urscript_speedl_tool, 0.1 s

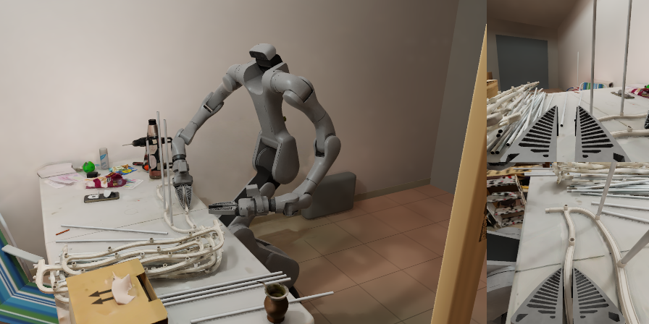R -281 922 1900, 18 71 -68, -96 0 -26, 15. L -132 807 1633, -100 4 -6, -6 0 100, 32. Base. Camera 941, 0 34 94, 100 0 0

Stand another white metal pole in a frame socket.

speedl(in_tool([0.000, 0.000, 0.000, 0.00, 0.00, 0.00]), a=5) # right
rq_move(237) # right
speedl(in_tool([0.036, -0.170, -0.167, 0.16, -0.26, -0.01]), a=5) # left
rq_move(183) # left
set_base([0.000, 0.000, 0.00])
